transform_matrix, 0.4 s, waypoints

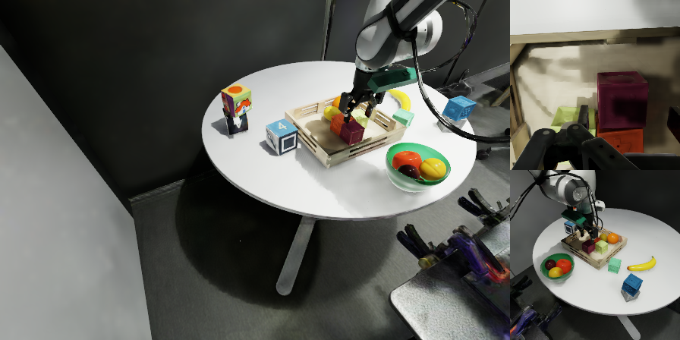R 627 -11 94, -1 1 -100, 11 99 1, 77. Camera 144 546 568, 65 -26 -71, -43 -90 -7
matrix: -0.994 0.108 -0.010 0.627 0.107 0.994 0.013 -0.011 0.011 0.012 -1.000 0.094; gripper: 0.077

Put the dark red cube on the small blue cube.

matrix: -0.997 0.083 -0.004 0.634 0.083 0.997 0.002 -0.010 0.004 0.002 -1.000 0.039
